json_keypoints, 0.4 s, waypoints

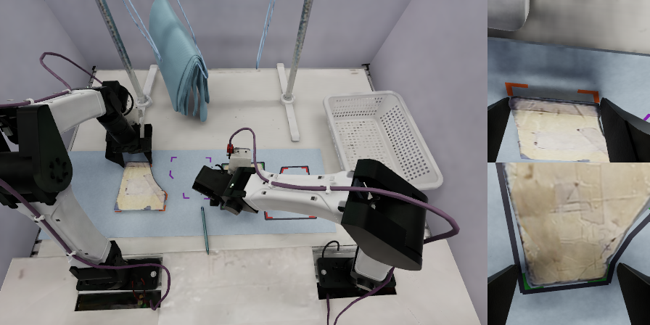R 205 8 26, 50 -3 -87, -5 -100 0, 90. L 328 327 23, 2 1 -100, 14 -99 -1, 79. Camera -10 7 692, 44 -3 -90, -1 -100 3
{"right": {"points": [145.1, 11.1, 130.2, 207.2, 63.2, 25.9, 202.0, -47.1, 26.2]}, "left": {"points": [325.8, 325.7, 143.2, 334.6, 277.5, 23.0, 320.9, 375.8, 23.5]}}

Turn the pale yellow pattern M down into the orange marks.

{"right": {"points": [147.7, 13.2, 125.1, 209.8, 64.2, 20.1, 203.8, -46.8, 21.4]}, "left": {"points": [325.8, 325.7, 142.2, 335.5, 271.6, 21.9, 319.9, 381.7, 22.5]}}
